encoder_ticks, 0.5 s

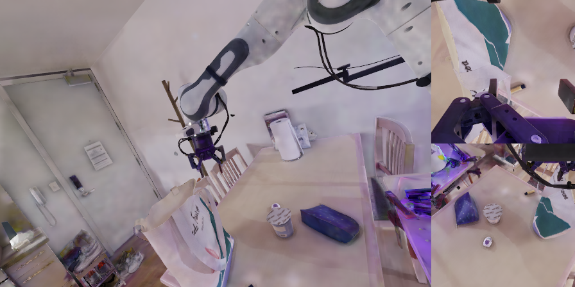R joints -12 19 13 -96 3 119 -117, 670 26 351, 7 12 -99, -89 -44 -12, 72. Camera 224 536 613, 57 -79 -23, -79 -47 -39
1916,2264,2199,954,2082,3403,720,72

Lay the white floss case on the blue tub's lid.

1877,2228,2174,835,2086,3481,661,72
